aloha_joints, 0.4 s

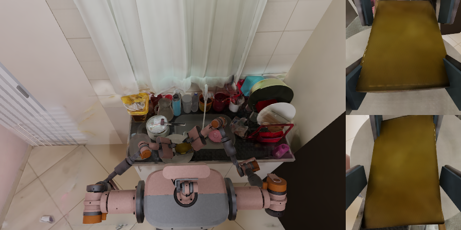R joints 135 -88 -113 -76 58 105 -66, 414 -42 209, -14 60 -79, 97 24 0, 78. L joints -103 -81 142 -114 -34 67 20, 403 15 194, 16 -75 -65, -98 -20 0, 59. Camera -173 28 1504, 55 1 -84, -2 -100 -3
[-1.796, -1.408, 2.479, -1.995, -0.592, 1.166, 0.351, 0.76, 2.357, -1.539, -1.966, -1.318, 1.010, 1.827, -1.148, 1.00]

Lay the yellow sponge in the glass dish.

[-1.552, -1.437, 2.500, -2.184, -0.140, 1.183, 0.082, 0.56, 2.180, -1.365, -1.750, -1.682, 1.009, 1.830, -0.861, 1.00]
